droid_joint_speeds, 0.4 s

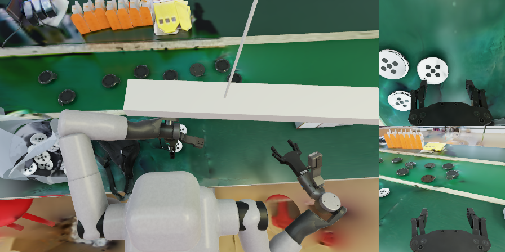R joints -40 17 72 -119 32 26 72, 256 -443 214, 91 34 -25, 35 -94 -1, 72. L joints -108 14 120 -107 -78 58 -21, 304 9 55, 0 -1 -100, -99 14 0, 70. Camera 25 -50 1111, 35 -2 -94, -4 -100 0

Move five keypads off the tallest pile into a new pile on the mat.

[0.00, 0.00, 0.00, 0.00, 0.00, 0.00, 0.00, 0.00, -0.04, -0.07, 0.05, 0.13, -0.97, 0.08, 0.76, 0.00]
